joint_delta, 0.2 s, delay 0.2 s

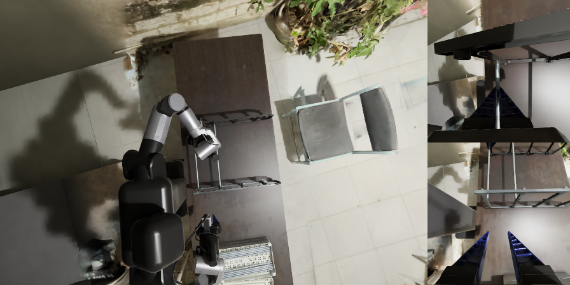R joints -28 -60 22 -146 -80 83 -108, 213 -85 208, -1 54 -84, 100 0 -1, 44. L joints -34 75 -54 -125 68 99 -57, 164 353 89, -29 35 -89, 95 -1 -31, 8. Camera 277 219 1428, 0 6 -100, 100 -10 -1

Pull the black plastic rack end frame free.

R500500500500500500500499 L414455437521524508457492
